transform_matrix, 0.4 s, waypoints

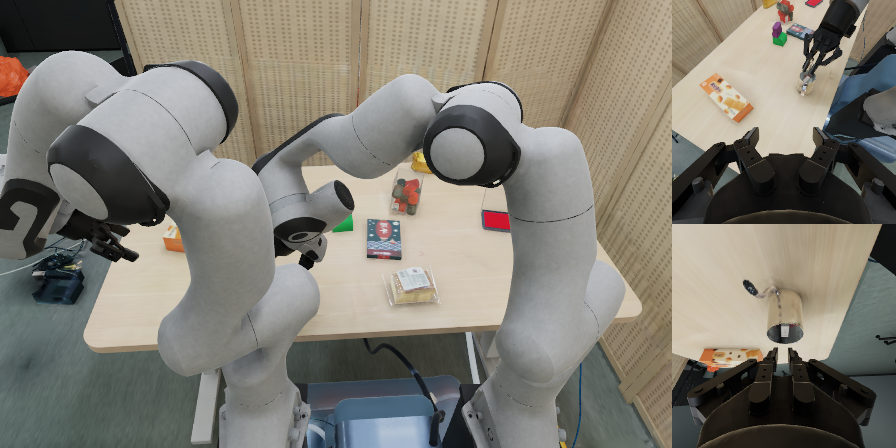R 324 307 120, 12 67 -73, -98 18 0, 17. L 273 556 230, 29 -49 -82, -86 -51 0, 82. Camera -421 106 927, 74 0 -68, 0 -100 0
right matrix: -0.137 -0.983 0.122 0.324 -0.716 0.183 0.673 0.307 -0.684 0.004 -0.729 0.120; gripper: 0.017
left matrix: 0.418 -0.861 0.291 0.273 -0.707 -0.509 -0.490 0.556 0.570 -0.001 -0.821 0.230; gripper: 0.082

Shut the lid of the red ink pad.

right matrix: -0.154 -0.983 0.104 0.395 -0.808 0.186 0.559 0.157 -0.569 0.003 -0.823 0.143; gripper: 0.018
left matrix: 0.419 -0.860 0.290 0.273 -0.706 -0.510 -0.492 0.556 0.571 0.001 -0.821 0.230
